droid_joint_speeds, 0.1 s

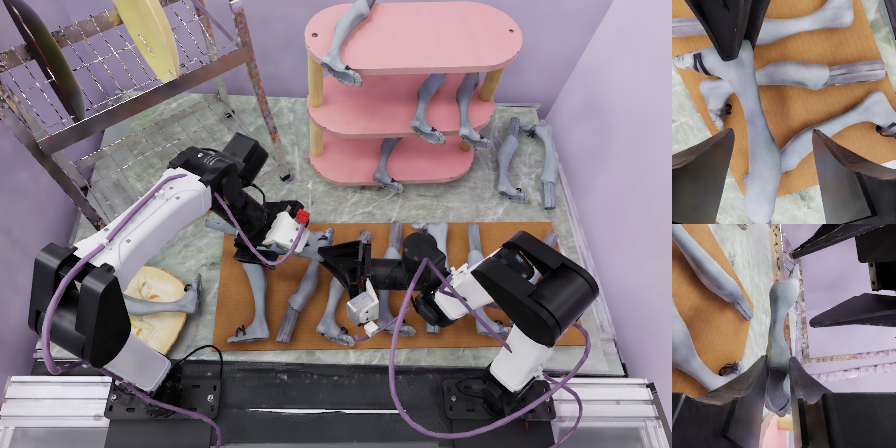R joints 40 98 21 69 -46 -81, 233 19 126, 7 99 -9, 25 7 96, 18. L joints -27 88 74 -66 37 86, 234 100 157, -15 -61 -78, -91 40 -14, 66. Camera -184 19 944, 52 -2 -86, 0 -100 3

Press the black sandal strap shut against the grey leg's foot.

[-0.16, -0.62, -0.17, -0.27, 0.27, 0.11, 1.00, -0.21, -0.15, -0.17, 0.31, -0.22, -0.74, 0.30]
